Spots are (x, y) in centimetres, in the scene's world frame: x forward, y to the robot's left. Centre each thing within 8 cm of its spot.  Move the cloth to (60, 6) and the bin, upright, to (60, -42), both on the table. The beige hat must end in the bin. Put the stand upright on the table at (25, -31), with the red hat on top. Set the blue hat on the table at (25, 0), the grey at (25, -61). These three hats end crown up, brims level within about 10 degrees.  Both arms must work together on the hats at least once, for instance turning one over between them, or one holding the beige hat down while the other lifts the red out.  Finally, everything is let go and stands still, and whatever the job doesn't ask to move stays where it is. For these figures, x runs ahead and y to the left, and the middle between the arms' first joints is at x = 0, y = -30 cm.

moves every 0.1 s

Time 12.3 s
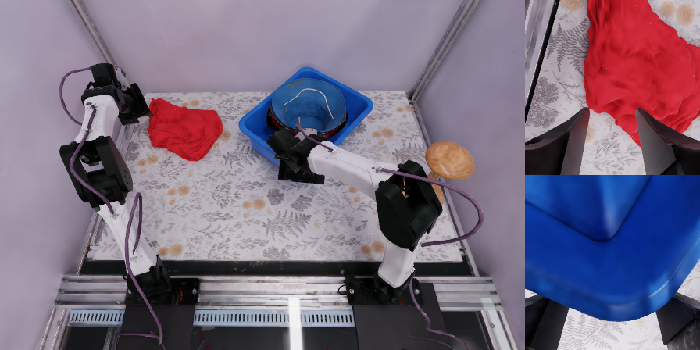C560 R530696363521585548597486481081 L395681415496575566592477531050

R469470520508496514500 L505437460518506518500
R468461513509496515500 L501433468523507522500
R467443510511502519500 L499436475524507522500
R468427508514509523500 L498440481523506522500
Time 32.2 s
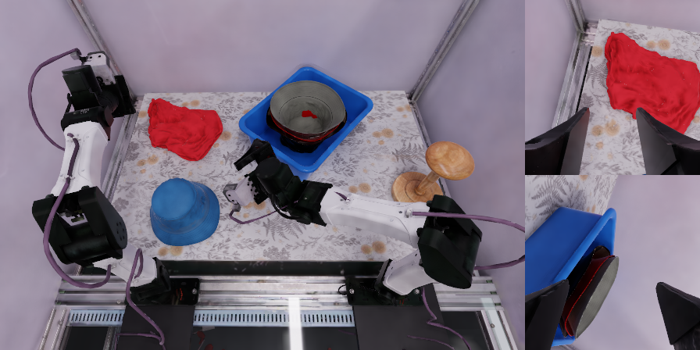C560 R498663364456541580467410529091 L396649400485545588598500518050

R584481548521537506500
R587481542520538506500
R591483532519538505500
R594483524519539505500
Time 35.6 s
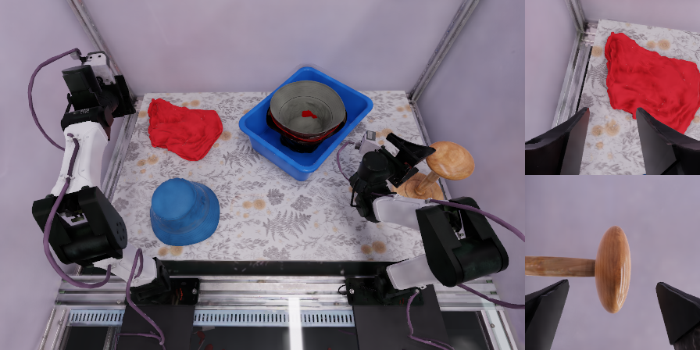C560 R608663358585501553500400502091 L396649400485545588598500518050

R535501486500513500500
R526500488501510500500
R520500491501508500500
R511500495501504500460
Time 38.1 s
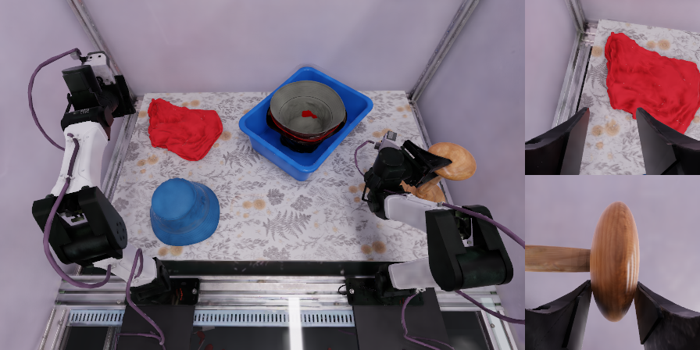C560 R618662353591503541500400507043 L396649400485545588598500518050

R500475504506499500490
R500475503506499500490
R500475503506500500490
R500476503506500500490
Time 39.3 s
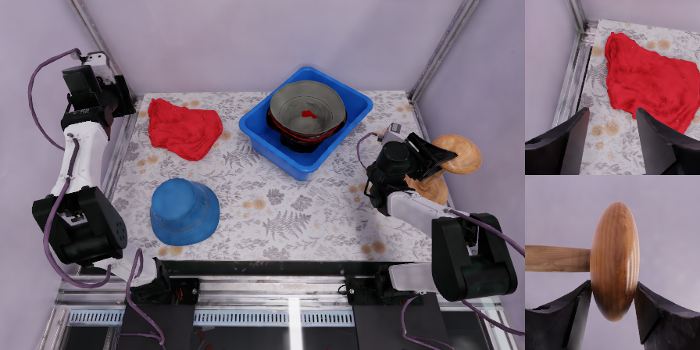C560 R618656354591501542500400502043 L396649400485545588598500518050

R492501501500497500490
R484501503500494500490
R463501505500487500490
R445500508500480500490
R431501503500473500490
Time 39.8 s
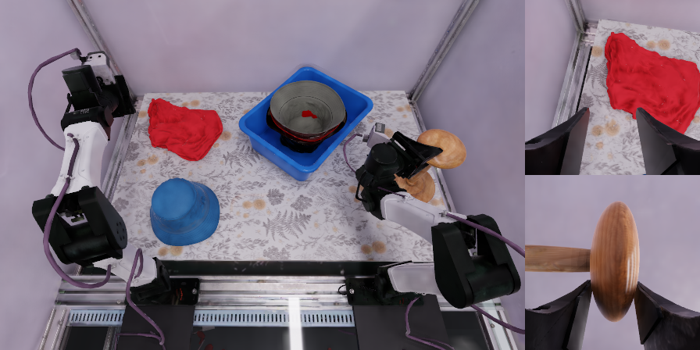C560 R606654357583500555500400500043 L396649400485545588598500518050

R428504497499470500490
R429509488497469499490
R430511485496468499490
R431512479496466498490
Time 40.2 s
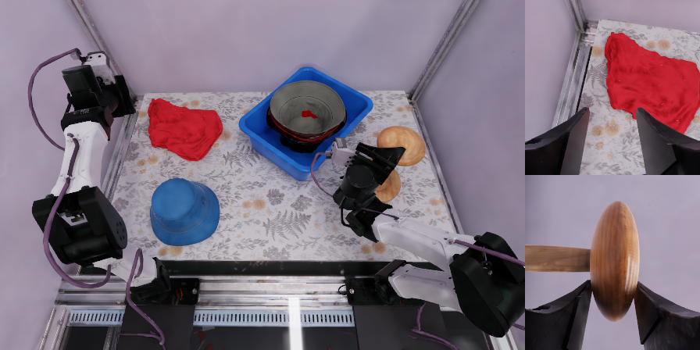C560 R581652355558499581501400498043 L396649400485545588598500518050

R432513475496465498490
R435514470497464498490
R436514468497463497490
R439515465497463497490
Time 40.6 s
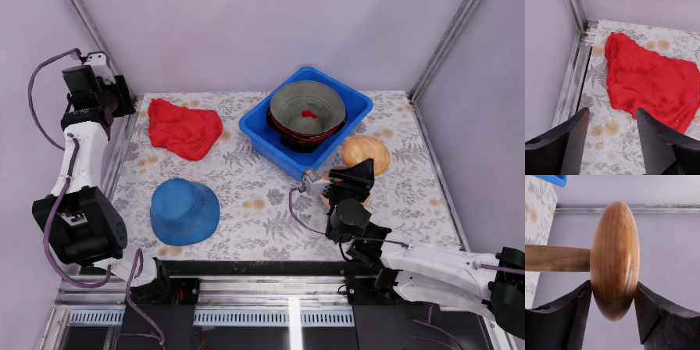C560 R559651346522499597502400498043 L396649400485545588598500518050

R441515463497462496490
R440516469497462496490
R437516475498462495490
R430517487498463495490
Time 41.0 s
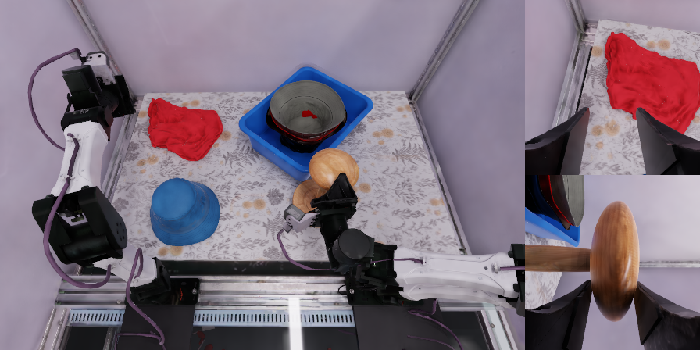C560 R540651336484499599502400499043 L396649400485545588598500518050

R424517494499463495490
R418516503499464496490
R414508508499464501490
R413497515500466506490
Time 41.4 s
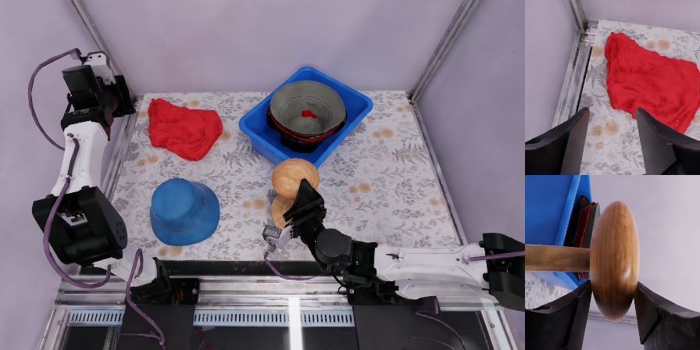C560 R519660337454508589489401503043 L396649400485545588598500518050

R413486519501467511490
R426491515501471512490
R440499508502475511490
R463503499502482510490
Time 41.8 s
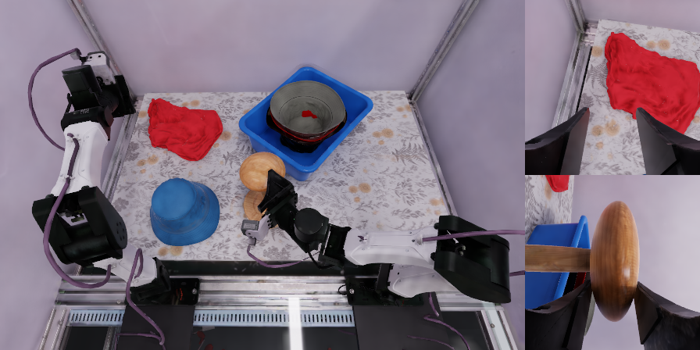C560 R500662344436507577491400502043 L396649400485545588598500518050

R477507496502488509490
R487508495500492507490
R493510495500494506490
R497509496499495505490
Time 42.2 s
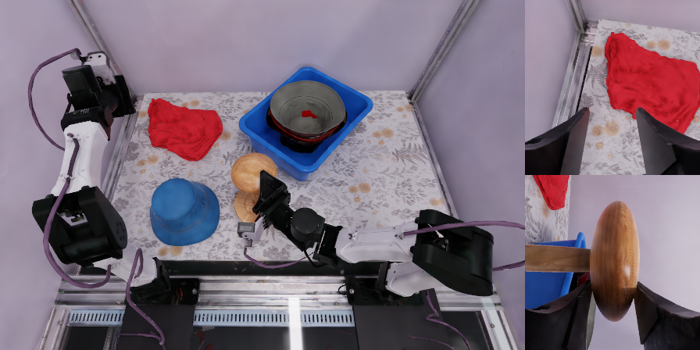C560 R496663343431504573494400500043 L396649400485545588598500518050

R499508496499496504490
R500508496498497504533
R500508496498497504533
R500507496498497504531
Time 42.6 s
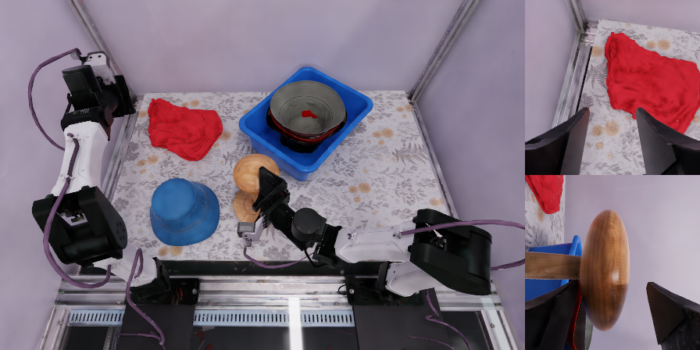C560 R495660343430500572499400498073 L396649400485545588598500518050

R501514497497498501500
R502518497497498498500
R501517498497499497500
R501515499497500497500
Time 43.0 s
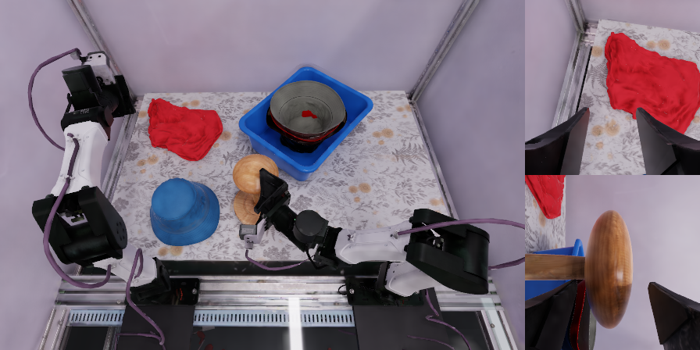C560 R495662342429500570500400499075 L396649400485545588598500518050

R501509501498500498500
R501506501
R512502490
R522499480
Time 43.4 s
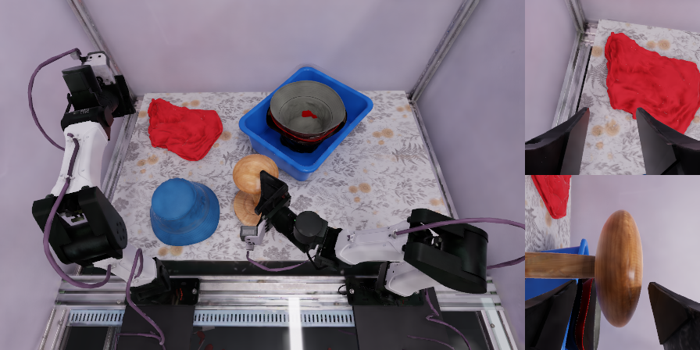C560 R497665341428502570498400501075 L396649400485545588598500518050

R535494472497503502460
R542484469494505507460
R547478490479515520471
R551481512464523529500
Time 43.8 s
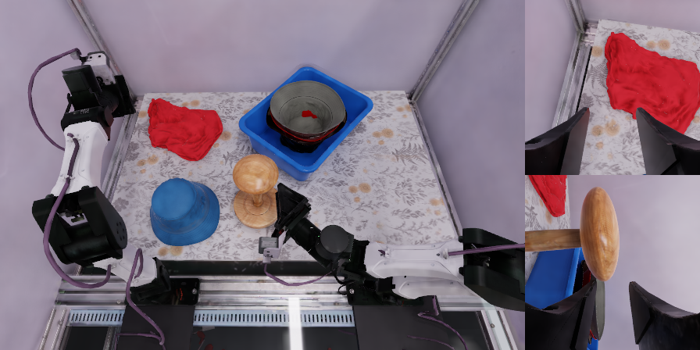C560 R508658333430498571512401509035 L396649400485545588598500518050

R553485530450530537500
R552485538442533542500
R553488537439533546500
R553495533436532547500
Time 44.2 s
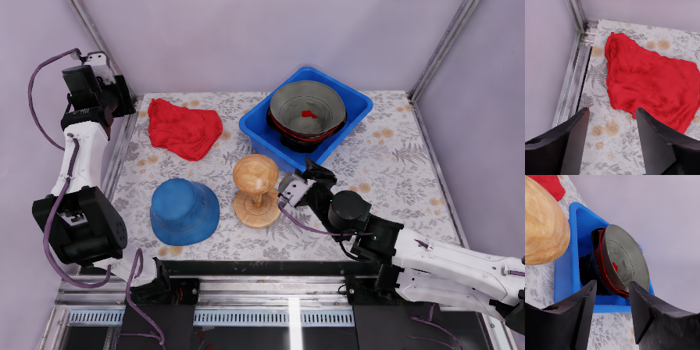C560 R523646347453509588561432539035 L396649400485545588598500518050

R548508529437531548500
R540515526438531550500
R527528527441534552500
R518536528444537553500
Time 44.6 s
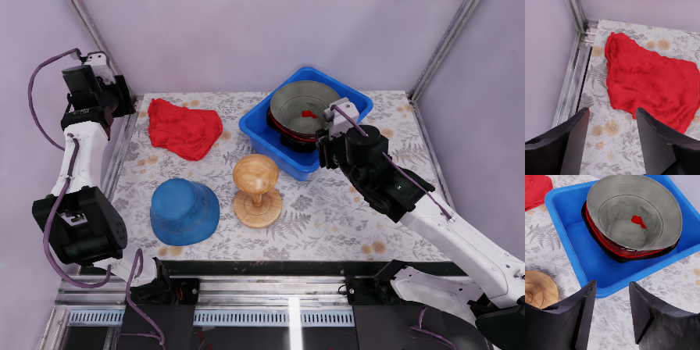C560 R537645362474538589595494531035 L396649400485545588598500518050

R511538531449543554500
R508534534453547555500
R506528537457551554500
R506524539458554554500
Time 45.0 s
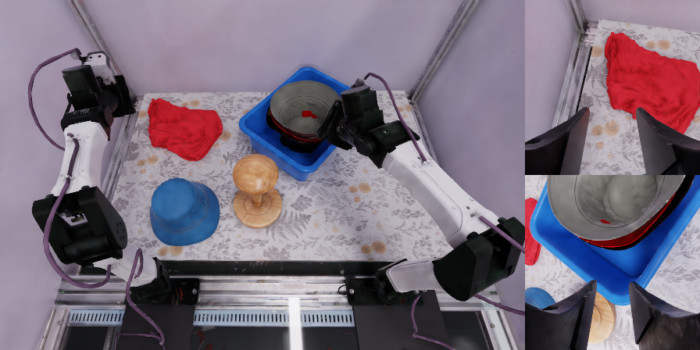C560 R541657377486566574586545476035 L396649400485545588598500518050

R505519535462551550500
R504517531464548546500
R502511518471537535500
R499505508477527526500
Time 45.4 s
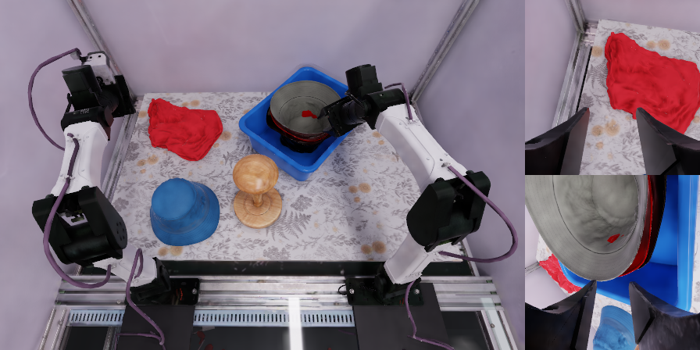C560 R543664390484581557541558429035 L396649400485545588598500518050

R497500497485515516500
R498496492491508508500
R500495491495503503500
R501495493497501501500
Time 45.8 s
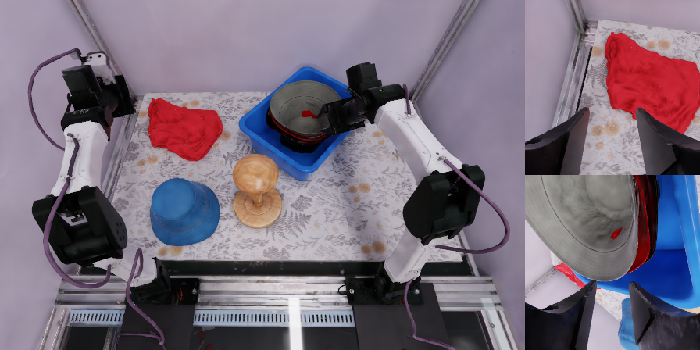C560 R542665391481584552527555421035 L396649400485545588598500518050

R502494494
R502494494
R503495495
R502496496
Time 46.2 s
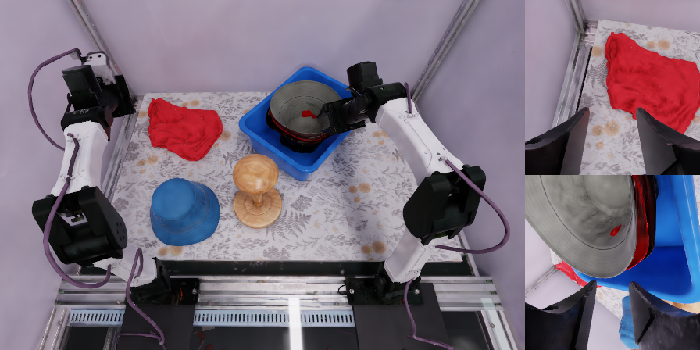C560 R542664390481584550527554420035 L396649400485545588598500518050

R502498497
R501499498
R501498500
R501497501
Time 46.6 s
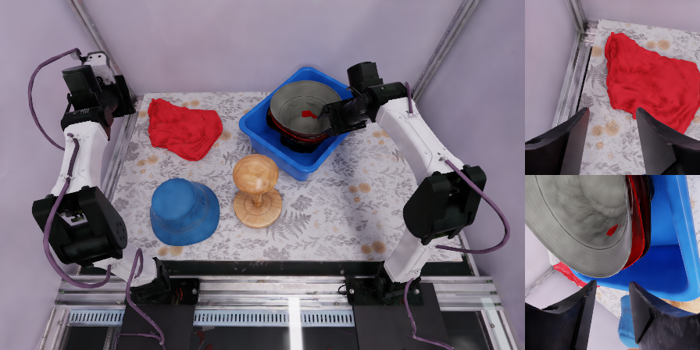C560 R543664389481585549527553419035 L396649400485545588598500518050

R500497501
R500497501
hold
hold
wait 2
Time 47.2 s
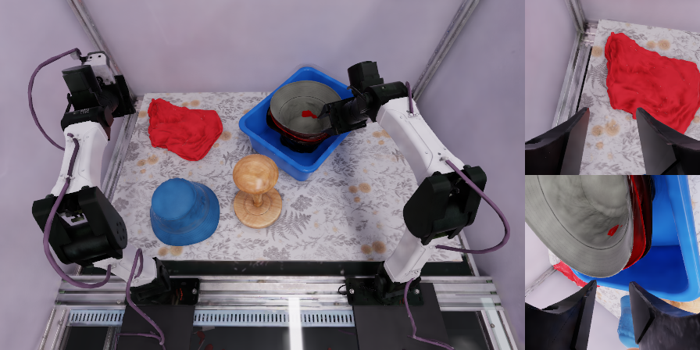C560 R543664389481585550527553420035 L396649400485545588598500518050

R499502501
R499506501
R498515503
R498525504
R497536505
R496540505
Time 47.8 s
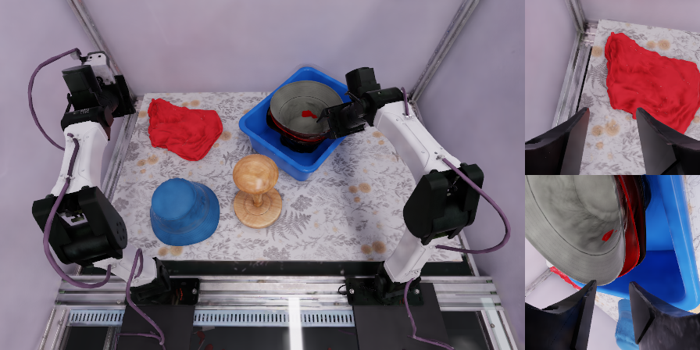C560 R543670389481585549528552419035 L396649400485545588598500518050

R495531510
R494523513
R494516515
R494517514
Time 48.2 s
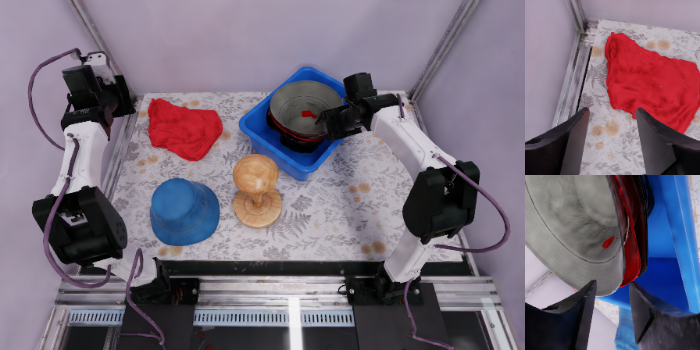C560 R542673392481584551527554421035 L396649400485545588598500518050

R496517512
R496513510
R496508509
R497506508
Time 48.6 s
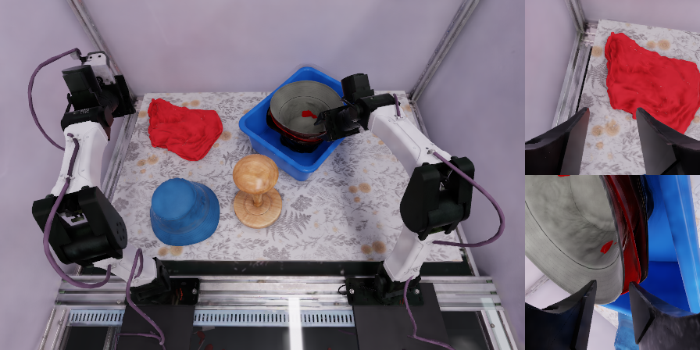C560 R542675393481585550527553420035 L396649400485545588598500518050

R497507507
R497508506
R497508506
R497508505
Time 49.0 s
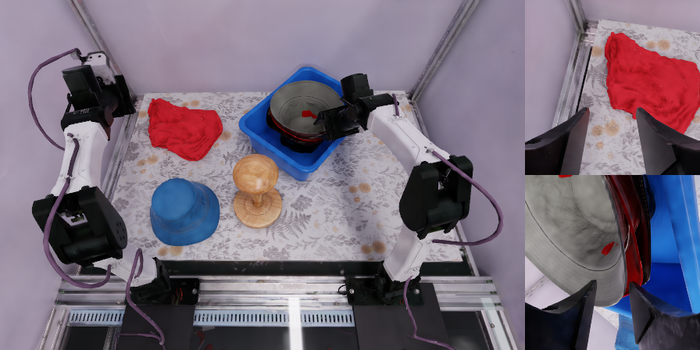C560 R542676394481585550527553420035 L396649400485545588598500518050

R498505503
R498502502
hold
hold
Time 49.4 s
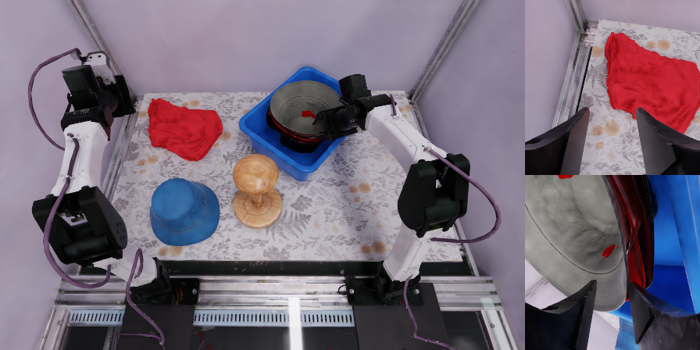C560 R541677395481584550527554420035 L396649400485545588598500518050

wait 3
R501500499
R501499499
R500499501
R499499503
R498499505
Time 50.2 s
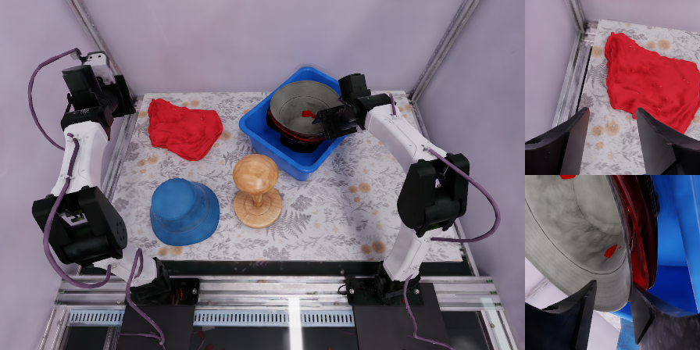C560 R541677395481584551527554420035 L396649400485545588598500518050

R498500505
R498501505
R498500505
R498501506
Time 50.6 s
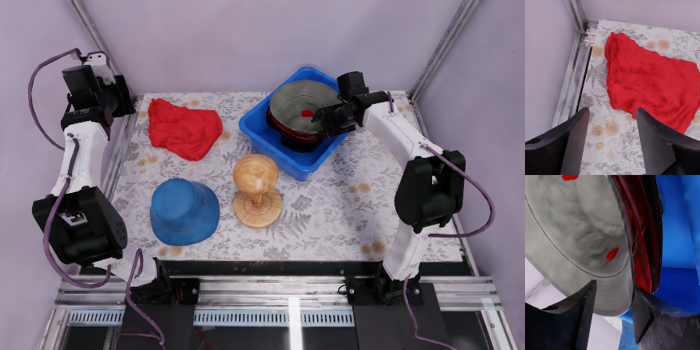C560 R540677397481584550527554420035 L396649400485545588598500518050

R498502506
R498505505
R498508505
R499508504500500500494
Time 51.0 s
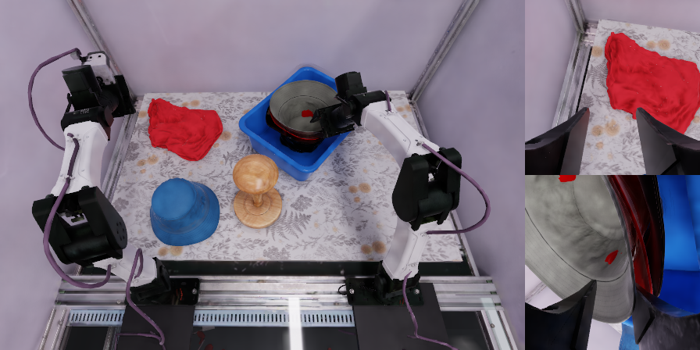C560 R540679398481585549527552419034 L396649400485545588598500518050

R499508504501501500494
R500509501501501500484
R502511499501501500487
R503513496501501500481
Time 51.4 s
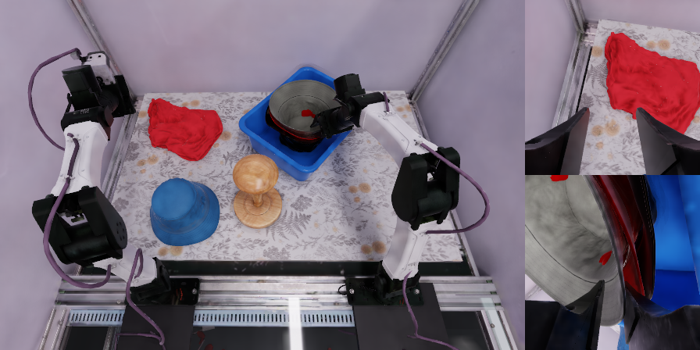C560 R540681397482586547527551418017 L396649400485545588598500518050

R504510495503501500489
R504505496504500500485
R504501496504500500493
R504493497504500501500
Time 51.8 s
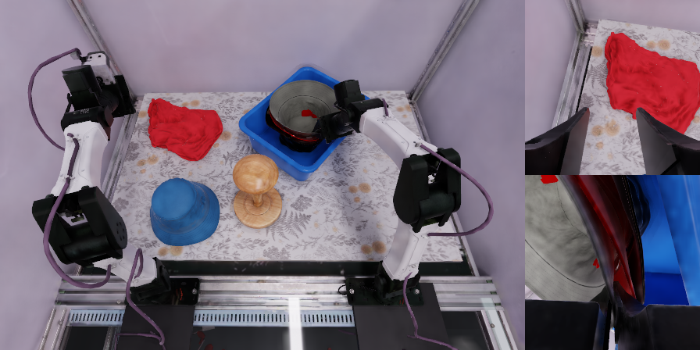C560 R540684396482586548527551419001 L396649400485545588598500518050

R503484498505500501500
R503470498508500502500
R503456497511500503500
R505437493519500506500
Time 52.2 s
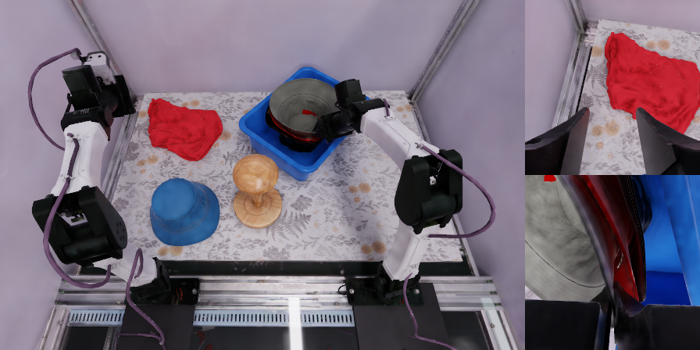C560 R540681396481584551527554420001 L396649400485545588598500518050

R506423489527500508500
R506420487533500511500
R504421490537499513500
R502437498532499512500
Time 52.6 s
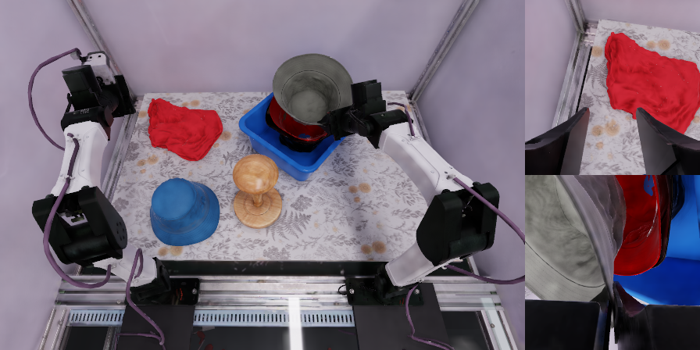C560 R542662390476567570522574437001 L396649400485545588598500518050

R501450503527499510499
R499465506519499507500
R499476504513499505499
R500480502509499504499
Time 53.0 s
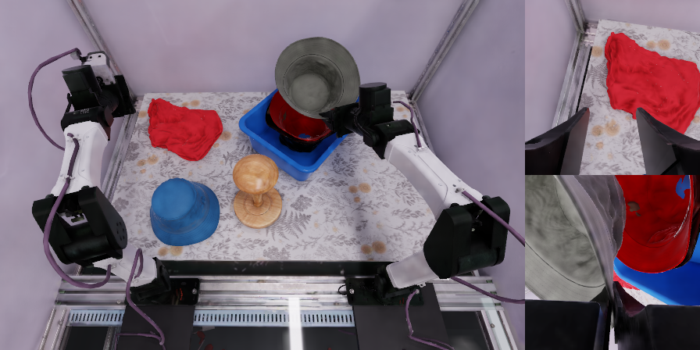C560 R542656392474556579518583447001 L396649400485545588598500518050

R500481500507499503499
R501483499507499503499
R501484498506498503499
R501485498506499503499
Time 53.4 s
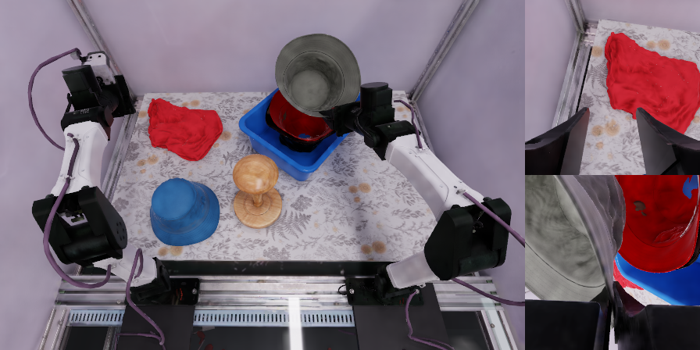C560 R542654392473553580517585450001 L396649400485545588598500518050

R501488499504499502499
R500494500
hold
R500504500
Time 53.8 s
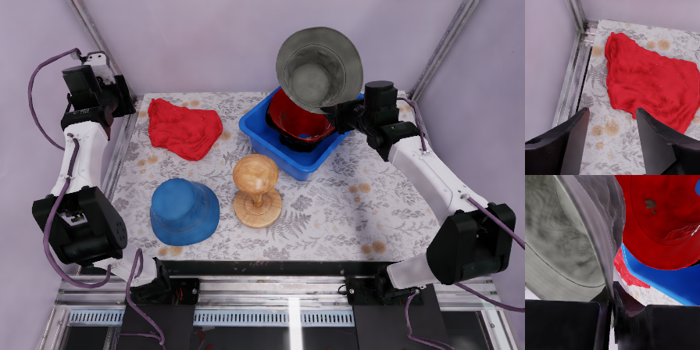C560 R542650392471549582516587454001 L396649400485545588598500518050

R500504500
R500504500
R500504500
R500504500
R500504500
R500504500
R500504500
R500504500
R500499499503497495499 L507499496502502500510
R499495497507495491499 L515497493503504499510
R499483494518487481499 L535493482506510499508
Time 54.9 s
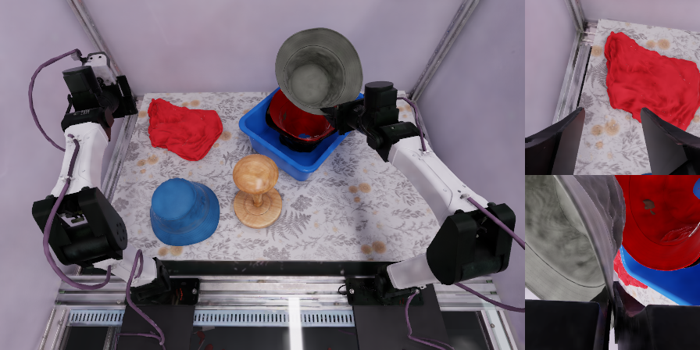C560 R542652392471549582520587455001 L397650399485545588599500517060

R498470492528481472499 L554488473509515498500
R498455490539475464499 L571481466513520498500
R496443489546472460499 L579475465516522497500
R495446488548471456499 L580476466517523496500
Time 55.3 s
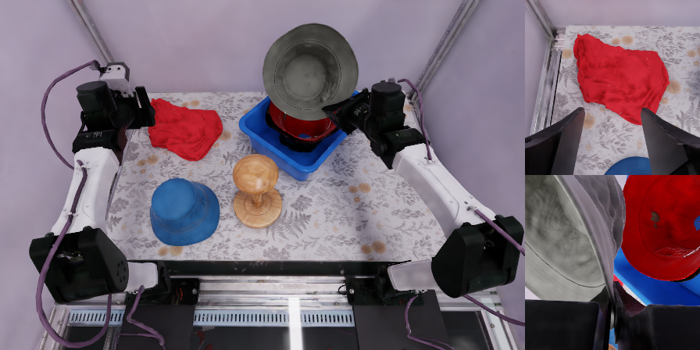C560 R541644389465535587552585487001 L417645389502535594600498499060

R496453488548473453499 L579481466516522495500
R496466487548476450499 L578485467514522495500
R497474487548479449499 L577486466513522495500
R496479487546482451499 L576486466513522495500
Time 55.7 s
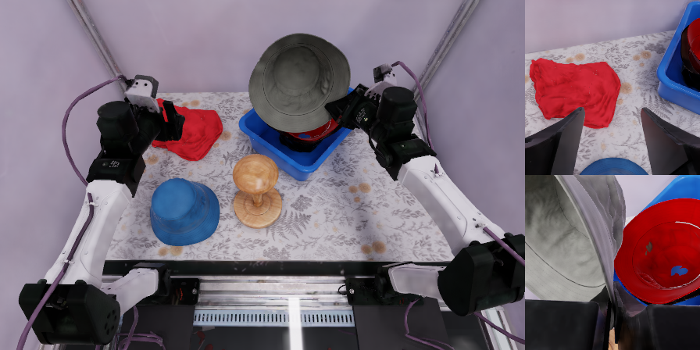C560 R542638385456518588581551530002 L441639378525521595597498475060

R496478489544484454499 L575486465513521495500
R495477491537487464499 L573488466513520495500
R495477493530490473499 L571488468512518495500
R496479496521494483499 L560492483509512496500
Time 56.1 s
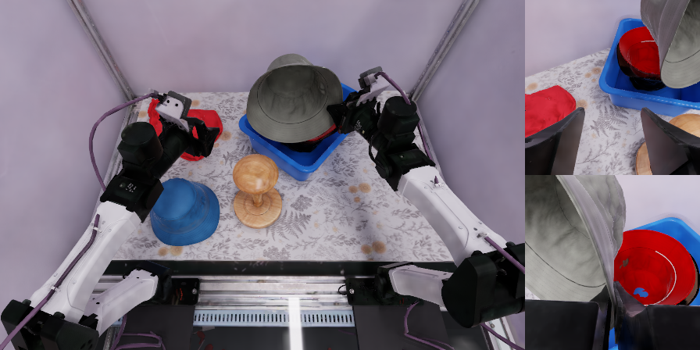C560 R542637383450508586586512549002 L467633365550507586587500450060

R496482497514496490499 L552495497507506496500
R496485497510497495499 L539500512504500497500
R496487497507497497499 L531505521501497498500
R496487496506498499499 L520502520500496498500
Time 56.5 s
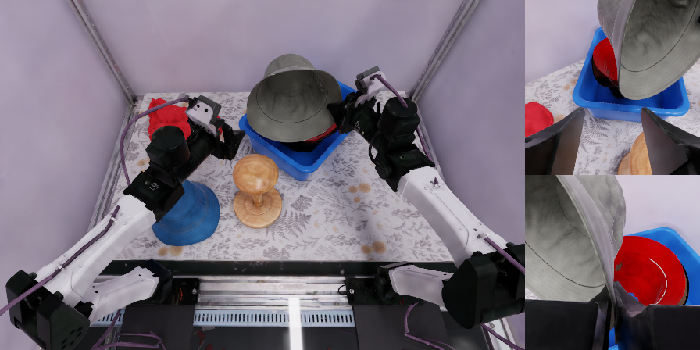C560 R541636383449507586586503551002 L481636366555506583583501445060

R496488496506498499499 L512493516502496497500
R497488497505498500499 L506485510504496496500
R498491498504499500499 L504484506504497496500
R499496499 L503488504503498496500
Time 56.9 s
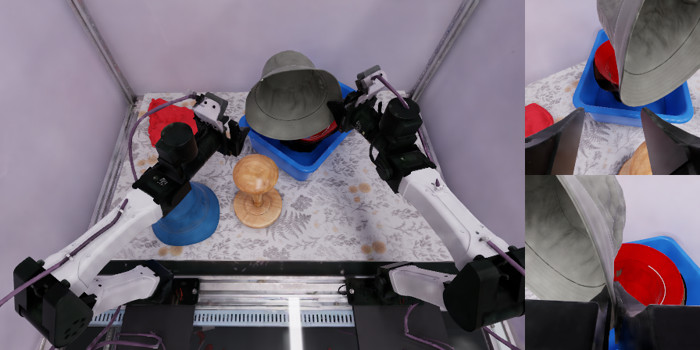C560 R540632382447502585585500553002 L482635369553505585585501447060

L502491504502499497500
L502493504501499497500
R500502500 L502494504
R501502501 L502495503
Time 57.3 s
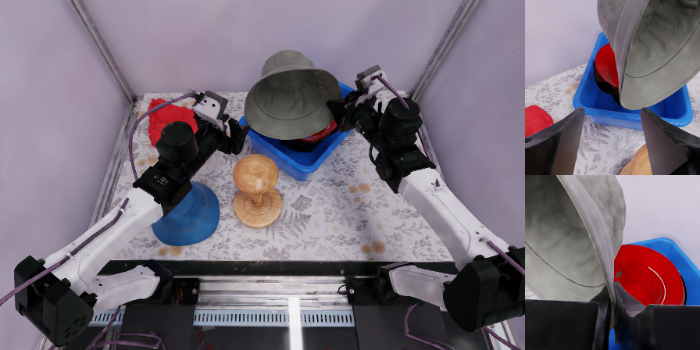C560 R540632382447502585585500553002 L483634369553503585585500447060

R501502500 L501496502
R501502500 L501497501
R500502500 L501498500
hold
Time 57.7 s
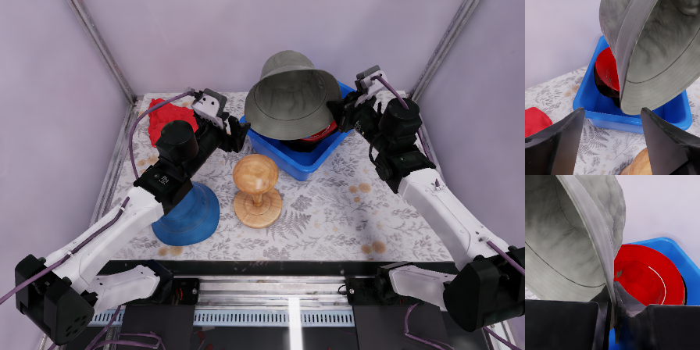C560 R540632382447502585585500553002 L483633370552502585585499448060

hold
hold
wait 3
L502502503500500501480
L504502506500500501480
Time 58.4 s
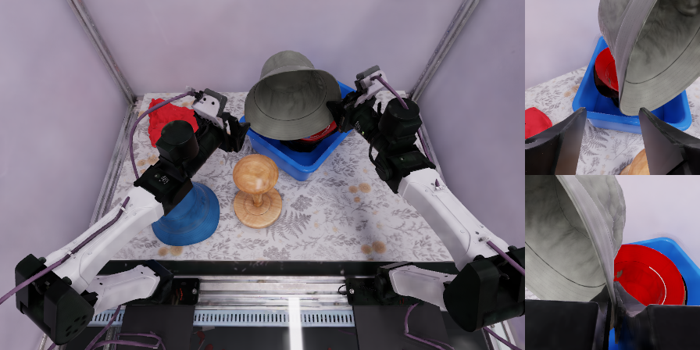C560 R540632382447502585585500553002 L483633370552502585585499448049

L509502514500501501485
L513500521
L515498525501501500485
L516497526501502500485
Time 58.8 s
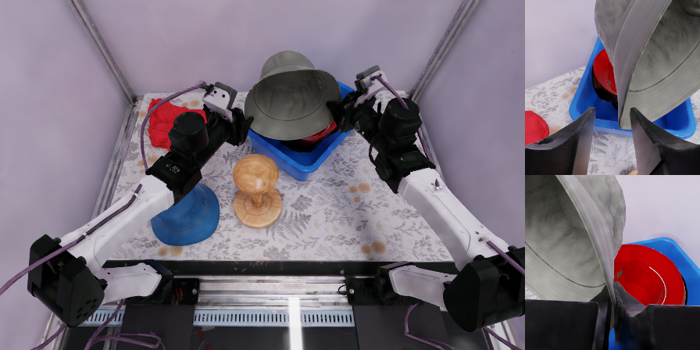C560 R540632382447502585585500553002 L488635376553504585585499447032

L512496521502502499489
L510494516
L505494508502501499475
L502493504502501499475
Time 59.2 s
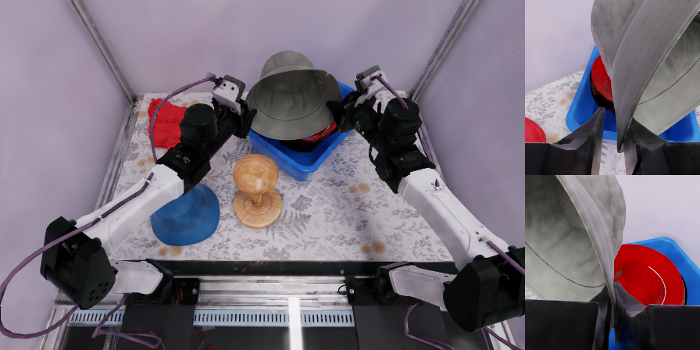C560 R540632382447502585585500553002 L491635381553504585585499447012

L500494501502501499484
L498495501
L498495501
L498495501
L498495501
L498495501
L498495501
L498495501
L498495501
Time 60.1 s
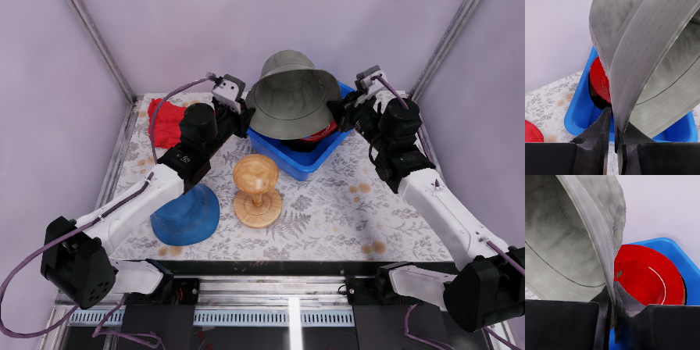C560 R540632382447502585585500553001 L491635381554504584584499446005

L498496501
L498497501
L499497501
R501502500 L499497501
